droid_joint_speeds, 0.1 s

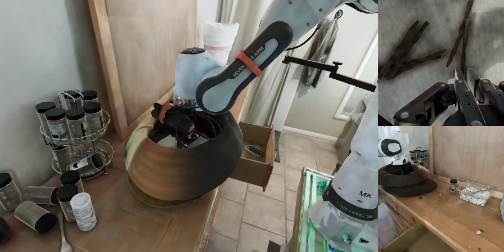R joints -27 11 32 -134 -14 146 112, 534 50 314, 7 -1 -100, 99 -9 7, 12. Camera 240 594 789, 37 -76 -53, -88 -48 6

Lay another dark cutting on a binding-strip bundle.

[0.01, 0.04, -0.02, 0.00, -0.06, 0.03, 0.04, 0.86]
